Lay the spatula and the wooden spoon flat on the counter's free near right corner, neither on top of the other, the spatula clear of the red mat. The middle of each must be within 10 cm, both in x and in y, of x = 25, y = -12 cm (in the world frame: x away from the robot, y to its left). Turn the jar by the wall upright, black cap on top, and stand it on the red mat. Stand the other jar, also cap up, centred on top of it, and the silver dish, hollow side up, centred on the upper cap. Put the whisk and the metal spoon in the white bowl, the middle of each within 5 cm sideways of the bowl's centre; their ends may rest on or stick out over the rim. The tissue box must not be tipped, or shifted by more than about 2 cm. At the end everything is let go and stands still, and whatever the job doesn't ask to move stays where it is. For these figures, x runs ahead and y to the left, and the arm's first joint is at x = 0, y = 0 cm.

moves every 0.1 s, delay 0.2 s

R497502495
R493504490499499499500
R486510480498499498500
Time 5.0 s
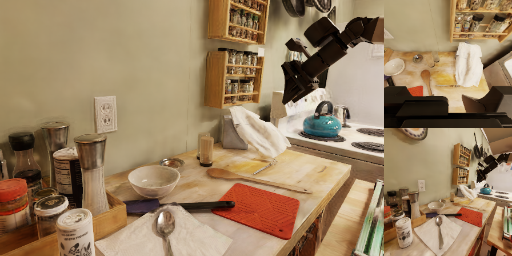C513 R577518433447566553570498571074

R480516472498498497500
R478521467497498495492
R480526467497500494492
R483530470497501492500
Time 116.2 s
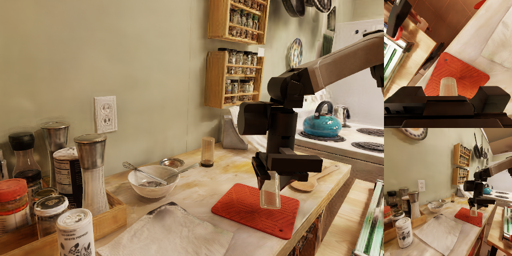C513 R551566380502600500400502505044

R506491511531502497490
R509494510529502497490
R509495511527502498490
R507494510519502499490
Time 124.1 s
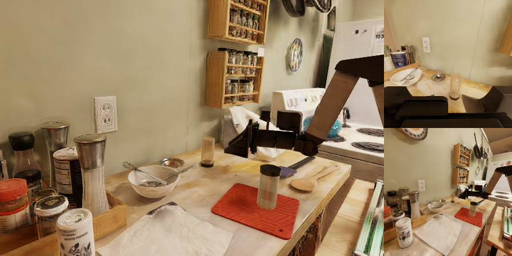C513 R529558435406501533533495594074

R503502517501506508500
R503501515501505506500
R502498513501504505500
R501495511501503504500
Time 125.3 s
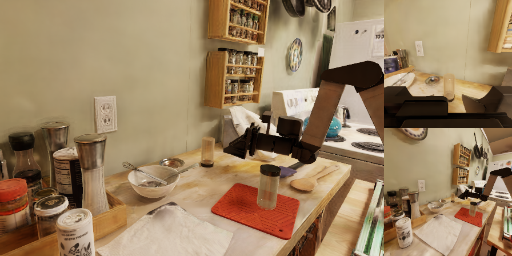C513 R530560440409494540540498591074

hold
R494503502
R490506505
R479513510
R474517512
R479515509
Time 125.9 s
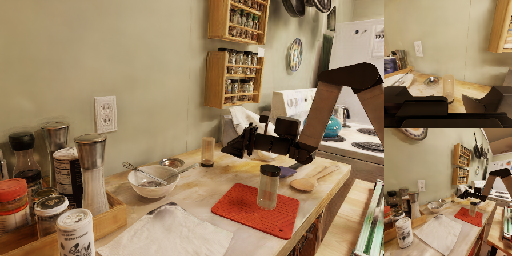C513 R528560442409493541541498591074

R482513507
R482511504499500499500
R480511504
R483513501498500497500
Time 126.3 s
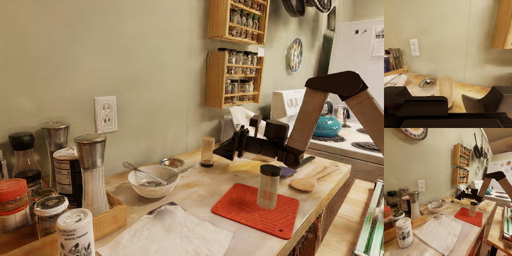C513 R522563448409491541542498591074

R486513498498499496500
R488513498497499496500
R488515498497499495500
R489516497497499495500
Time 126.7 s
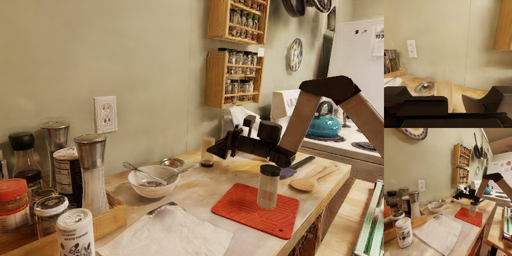C513 R517563450410488542543497590074

R489517496497498494500
R489517495497498494500
R490516495497498494500
R493516494497498494500
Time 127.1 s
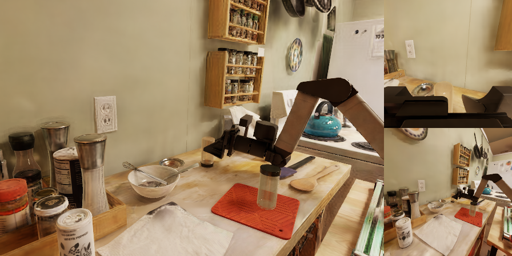C513 R514563452410487542543497590074

R495516493497498494500
R496516493497498495500
R496515492497498495500
R496515493497498495500
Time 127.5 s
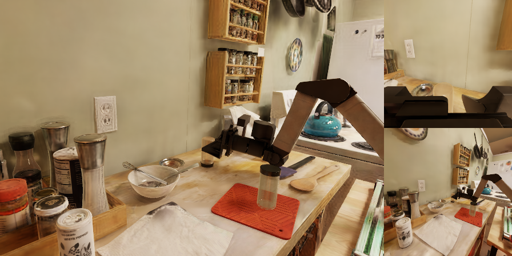C513 R513563453410487542543497590074

R496513492497498495500
R497512493497499496500
R498509495498499497500
R500505498
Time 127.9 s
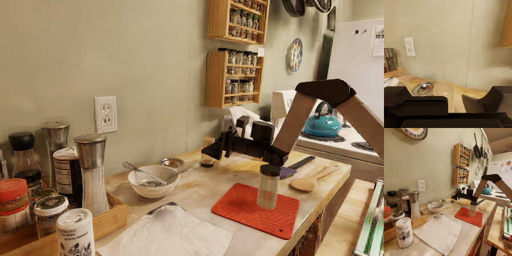C513 R512565452410490542542498591074

R501503501
hold
hold
hold
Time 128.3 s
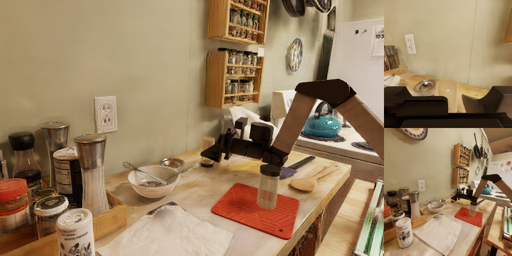C513 R512567450409493541541498591074

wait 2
R501499501501500500460
R500499500501500500460
R500499500501500500460
R500499500500500500460
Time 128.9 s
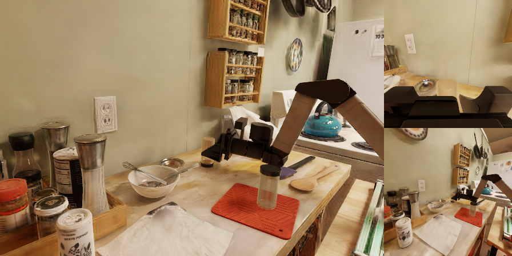C513 R512567450409493541541498591052

R500499500500500500460
R500499500500500500460
hold
hold
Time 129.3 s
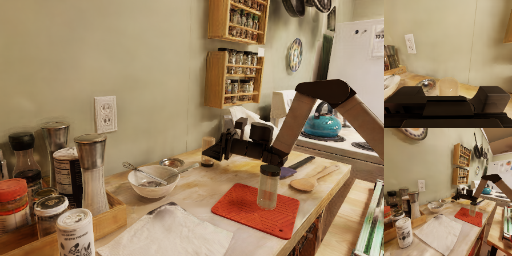C513 R512567450409493541541498591045

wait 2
R503477497
R505454495498499500490
R509444484492495499490
R512435475488491502490
R513440466484487504490
R514456459480484502490
R516473456476483499490
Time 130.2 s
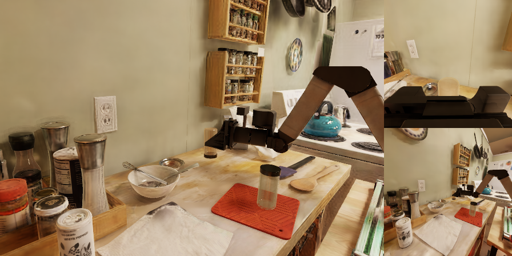C513 R514555447408499539539505592045

R517479455474483498490
R518478455473483498490
R518473455473484499490
R518470455474484500490
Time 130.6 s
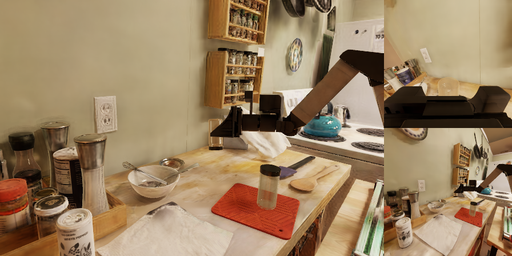C513 R517547436404506526527525593044

R519469454474484500490
R519471454473484498490
R520472455473485497490
R520472456473485496490
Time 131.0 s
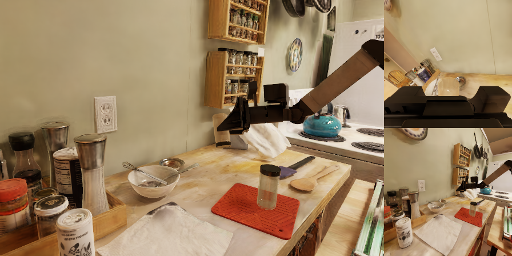C513 R520540424401513511516547587044

R519469458474486497490
R518467460474486497490
R516464463475487497490
R515464465475487496490
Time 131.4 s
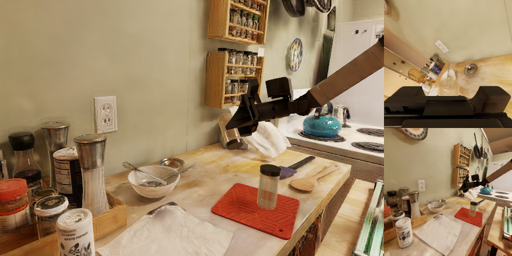C513 R525538413402521495511568573044

R515464467476488495490
R516467469476488494490
R516470470476489493490
R516474472476490492490
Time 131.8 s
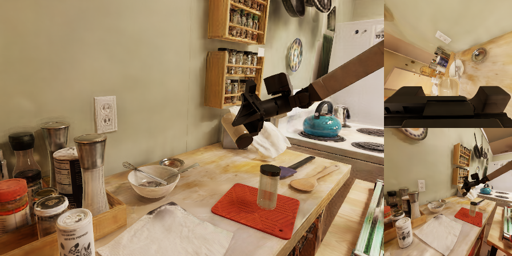C513 R528535406405526482512582557044

R515477474476490491490
R515480476476491490490
R514483478475491490490
R513487480474492488490
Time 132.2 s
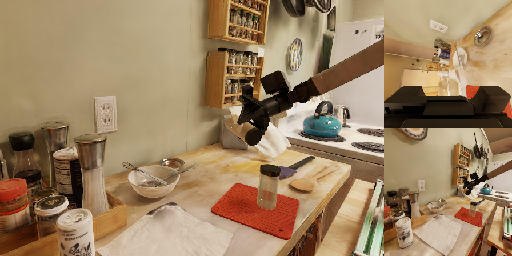C513 R532532399410531468519592535044

R512491481474492487490
R512493482473492486490
R512493482473493486490
R512492483473493486490
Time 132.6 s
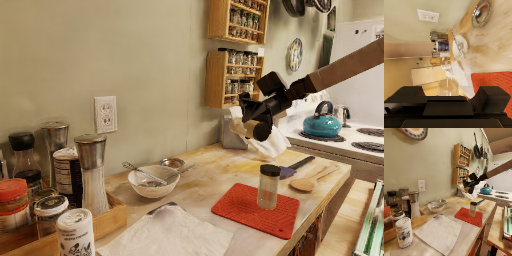C513 R534530394417533456530594515044

R512491483473494486490
R511490483473494486490
R511489483473494486490
R510489484473494485490
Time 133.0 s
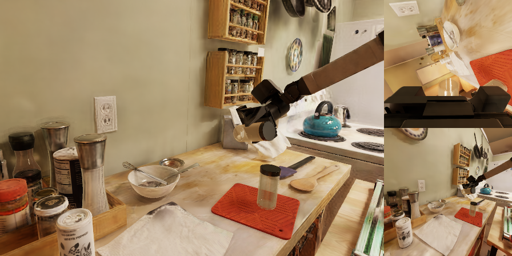C513 R537532390424535445545589494044

R510488485473495485490
R510488485473495485490
R510488484473495485490
R509488484473495485490
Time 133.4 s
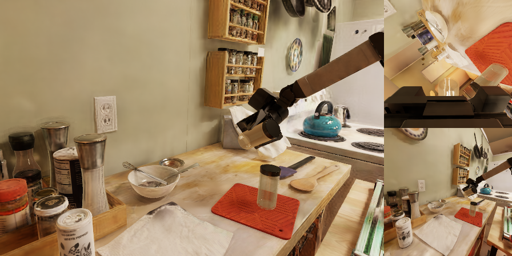C513 R539533388430533436559577476044

R508487484473496485490
R508487485473496485490
R508487485473497485490
R509489486473497483490
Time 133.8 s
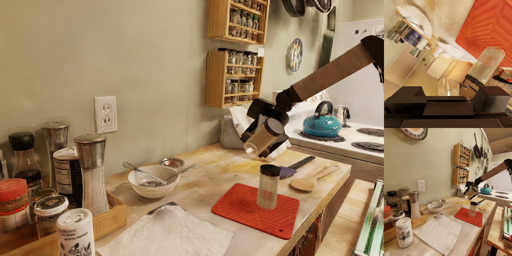C513 R541533385437529428571559462044

R509490486472497483490
R508492488478498487490
R508493489478498487490
R509493489478498486490
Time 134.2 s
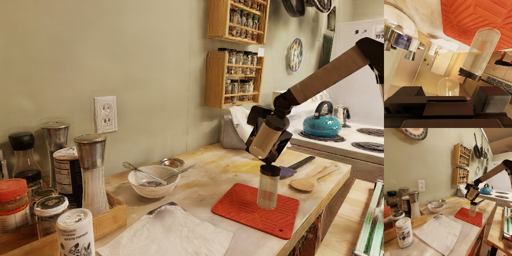C513 R542533382442523422579539453044

R508493490480498488490
R508495489479499486490
R509495489478499485490
R508494490480499487490
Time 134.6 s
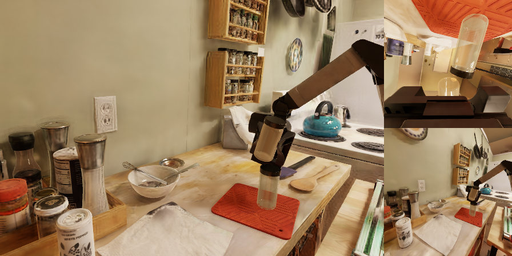C513 R543533380445519419583522449044

R505491494485500493490
R503491496489500497490
R503493497491500499490
R502490498494500503490
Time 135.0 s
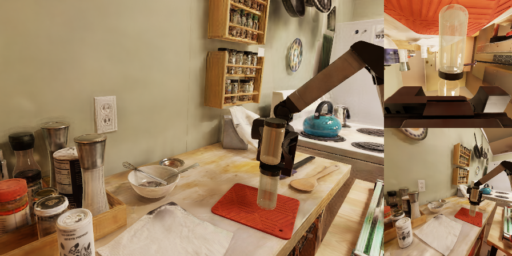C513 R544534378447515417585504447044

R502489498495499504490
R503491497497499504490
R502492498498499504490
R502494499
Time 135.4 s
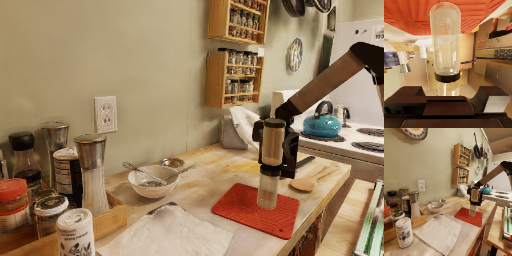C513 R544534378447512416584499447044

R501496499
R501498500
hold
hold
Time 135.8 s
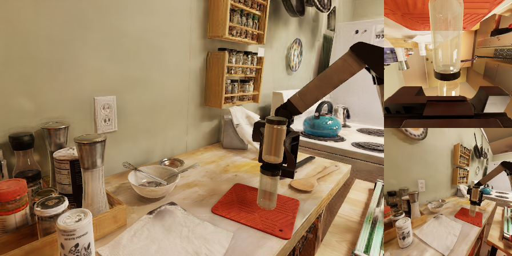C513 R545532378447508416585501447044

hold
R498500501
R498501501
R498501501
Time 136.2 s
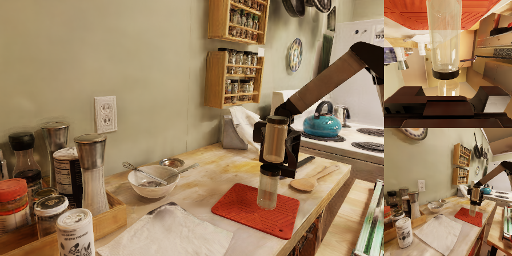C513 R545531377447508415585501447044

R499501501
R499504503501501499490
R499507504501502499490
R500510507500503498490
R501513507501503499490
R503513506
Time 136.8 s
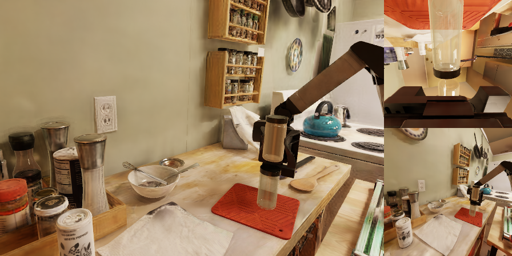C513 R545531378447508416585501447044

R503514505
R502516504
R502516503
R503519503
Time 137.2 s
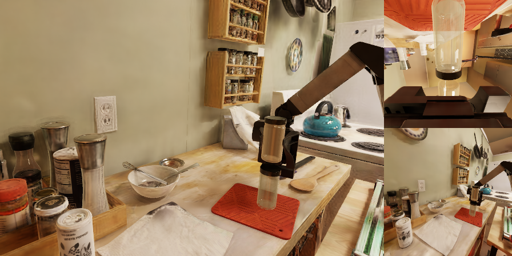C513 R545532379446508416584502446044

R503521502
R503520502
R503517502
R503514502
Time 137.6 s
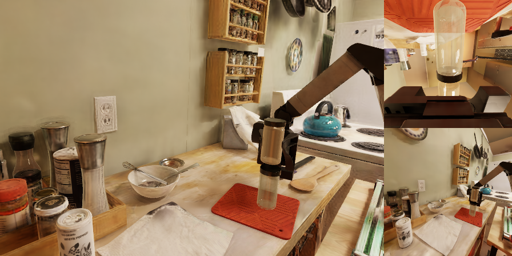C513 R544534379446508416584502446044

R503513503
R503513502
R502511502
R502507501
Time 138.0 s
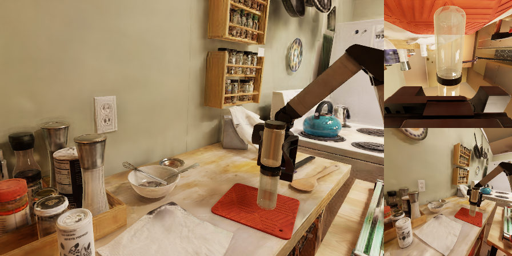C513 R545535379446508416584502446044

R500504501
R500502501
hold
hold
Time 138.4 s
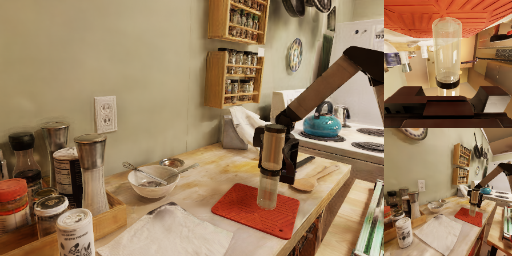C513 R545537379445509417584501445044

hold
hold
hold
hold
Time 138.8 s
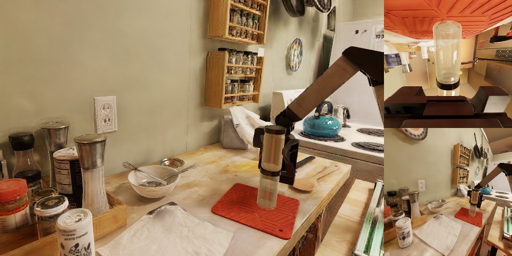C513 R545538379445510417584501445044

hold
hold
R499499500499500500531
R499499500500500500531
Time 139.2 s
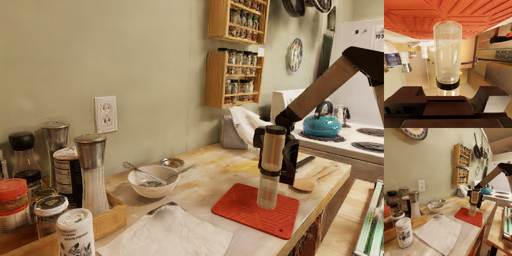C513 R545538379445510417584502445044

R499499500500500500529
R499499500499500500509
hold
hold
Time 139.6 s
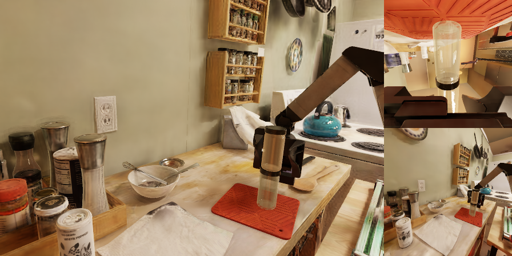C513 R545538379445510417584501445075

hold
hold
R503497505501502502500
R507495510501504501500
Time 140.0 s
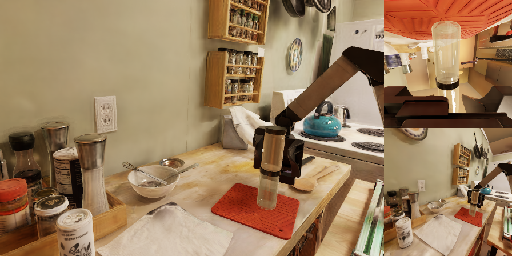C513 R545538379445510417583500445074

R514491520501509502500
R521487526501512502500
R525483528503514503500
R525480528505514505500
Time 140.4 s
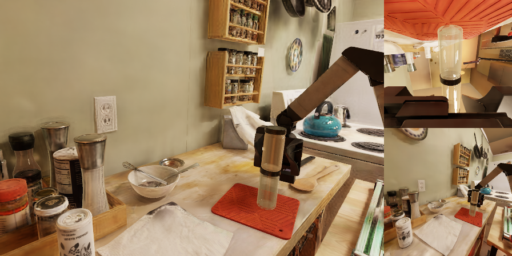C513 R547538384440510420580500440074

R518483521511510508500
R510488515516507510500
R502493508521502510500
R497495506526501511500
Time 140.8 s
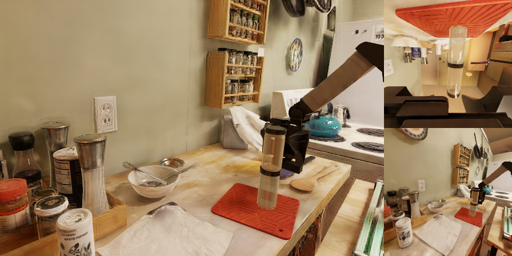C513 R552533395428509431570508429074

R494496508529500512500
R493497509530500512500
R493496510531500513500
R493497511531501512500
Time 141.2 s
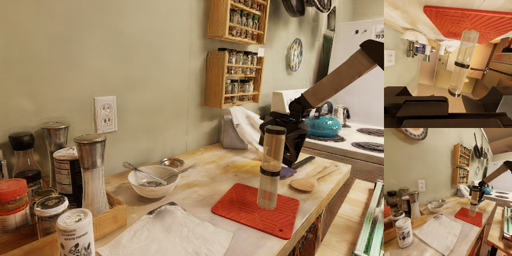C513 R552531397427514434567527431074

R492498511532501512500
R492498512532502512500
R491495513534502513500
R490493513534502514500
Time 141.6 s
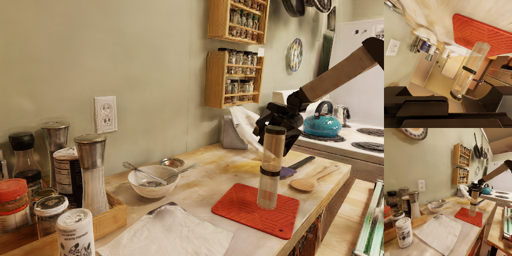C513 R549531400425522438564549440074

R489492515534502514500
R489492515534502513500
R488492516534502512500
R487492516534503512500
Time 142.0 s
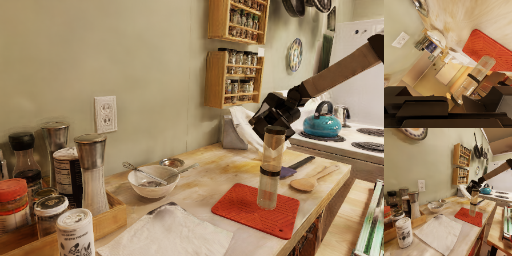C513 R547530403422528445557569455074

R485494517535504511500
R482496517535505510500
R477500520535507507495
R472503521534508505495
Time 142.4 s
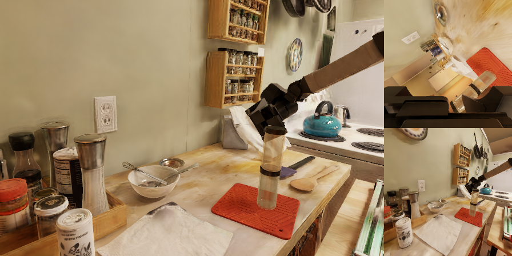C513 R544530407418534455550582473074

R466509522531512502492
R463514524528515500500
R469513522521514499500
R469519522515516497496
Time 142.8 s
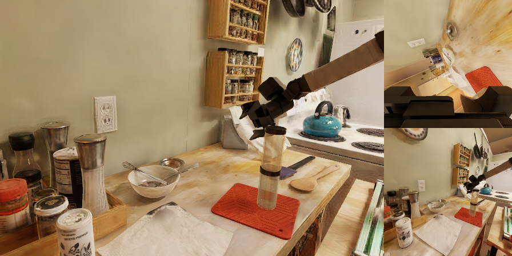C513 R536534411415542470547588492062

R468528523511519494492
R469532521508519493500
R468536519506520493495
R468536521505522494492
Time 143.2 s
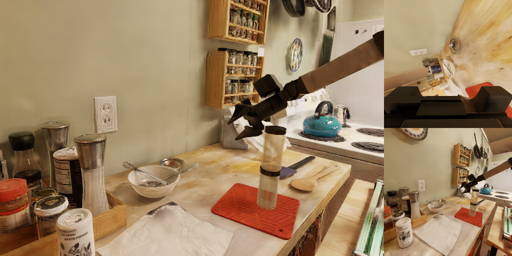C513 R527538416413547487548588499054

R471532520505521495500
R471534520504522496494
R473532520504522497492
R474531520504521498500
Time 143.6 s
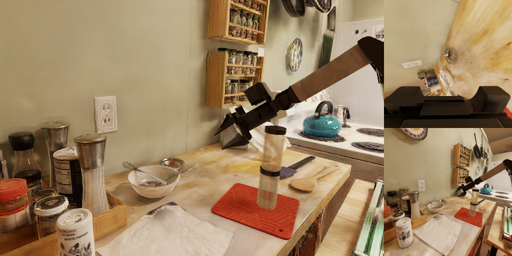C513 R518547420415552503552585494045

R482523516504516498500
R485518515503514499492
R487514514504513500492
R486513512504512500500
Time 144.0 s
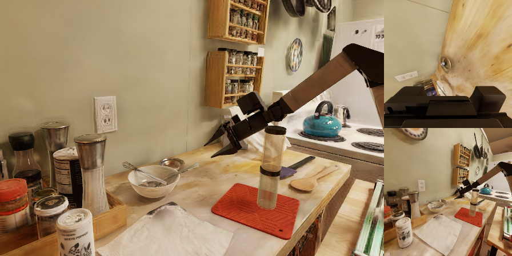C513 R511556423418554517553584487037

R487513509503511500500
R488511508503509500500
R489509508503508500500
R490508509503508500500
